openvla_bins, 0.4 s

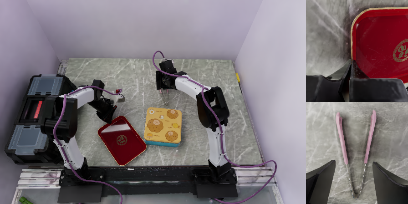R 67 -93 1125, -13 -13 98, 99 -7 12, 62. L -229 101 1045, 43 49 76, 59 48 -64, 2. Camera 979, 3 -52 -86

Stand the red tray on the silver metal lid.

128 128 128 128 128 128 172 119 132 108 121 129 129 0
